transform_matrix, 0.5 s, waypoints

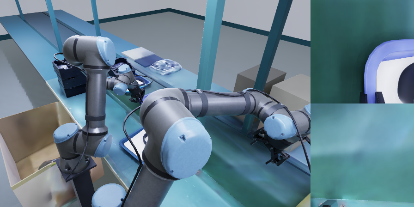R 594 -415 223, 5 37 -93, -13 -92 -38, 87. L 571 430 45, 37 1 -93, 93 3 37, 11. Camera -140 -644 905, 51 65 -56, 79 -62 0
right matrix: 0.991 -0.126 0.045 0.594 -0.134 -0.918 0.374 -0.415 -0.006 -0.376 -0.926 0.223; gripper: 0.087
left matrix: -0.031 0.927 0.374 0.571 1.000 0.028 0.012 0.430 0.000 0.374 -0.927 0.045; gripper: 0.011

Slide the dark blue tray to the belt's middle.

right matrix: 0.990 -0.129 0.047 0.594 -0.138 -0.917 0.374 -0.415 -0.005 -0.377 -0.926 0.223; gripper: 0.088
left matrix: 0.010 0.927 0.374 0.568 1.000 -0.009 -0.004 0.465 0.000 0.374 -0.928 0.044; gripper: 0.000
